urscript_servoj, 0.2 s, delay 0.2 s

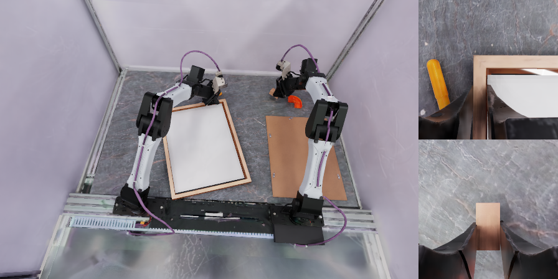R joints -5 144 124 -38 -37 -43, 587 -270 60, 47 58 -67, 76 -65 -3, 25. L joints -19 141 110 -17 39 40, 529 21 43, 27 -77 -57, -95 -29 -5, 15. Camera -166 33 910, 48 2 -88, 6 -100 1
servoj([-0.0918, 2.5160, 2.1664, -0.6663, -0.6537, -0.7437]) # right
rq_move(179) # right
servoj([-0.3392, 2.4624, 1.9187, -0.2966, 0.6884, 0.6920]) # left
rq_move(211) # left

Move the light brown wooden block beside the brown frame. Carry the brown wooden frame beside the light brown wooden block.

servoj([-0.0725, 2.4692, 2.1305, -0.6809, -0.6622, -0.7619]) # right
rq_move(255) # right
servoj([-0.3165, 2.3925, 1.8829, -0.2220, 0.6669, 0.6582]) # left
rq_move(255) # left
